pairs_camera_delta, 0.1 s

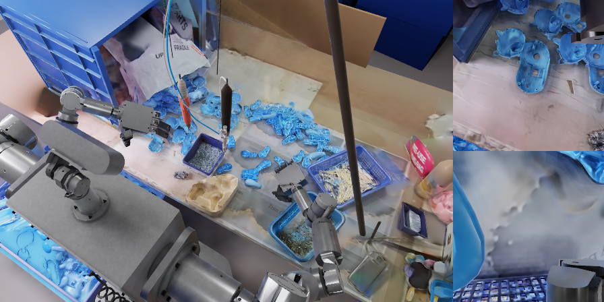R 267 150 1336, 32 56 76, -20 83 -52, 90, tips -59 -43 148, -87 -146 147, -62 -165 144, -6 -90 64. L -317 -54 1238, -34 45 83, 86 -20 47, 122, tips -61 49 146, -90 185 128, -70 213 122, -11 105 32. Camera 1211, -1 -58 -82

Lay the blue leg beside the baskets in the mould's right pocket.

R: position x=+0 y=+1 z=+2 rotation rx=-0.3 ry=+0.0 rz=+0.1 grip=+2 thumb thumb_x=+0 thumb_y=-1 thumb_z=+0 index index_x=+0 index_y=+1 index_z=+0 middle middle_x=+0 middle_y=+0 middle_z=+0 ring ring_x=+0 ring_y=+0 ring_z=+0 | L: position x=+0 y=+0 z=+0 grip=+2 thumb thumb_x=+0 thumb_y=+1 thumb_z=+0 index index_x=+0 index_y=+0 index_z=+0 middle middle_x=+0 middle_y=+1 middle_z=+0 ring ring_x=+0 ring_y=+0 ring_z=+0
